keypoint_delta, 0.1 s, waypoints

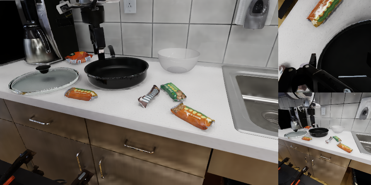R -145 163 583, 1 100 -2, -38 2 93, 87. Camera 293, -1 47 88, 100 2 0

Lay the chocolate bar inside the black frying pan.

R525498489510501508491498500
